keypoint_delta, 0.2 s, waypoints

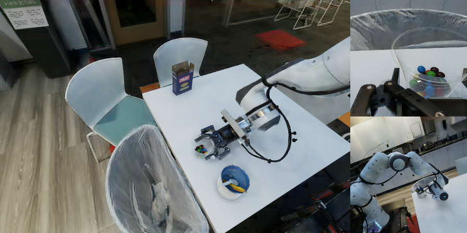R 119 636 363, -87 34 -36, -38 1 92, 88. Camera 662, 2 76 65, 100 -2 0

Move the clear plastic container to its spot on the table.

R499500502500501503502500490
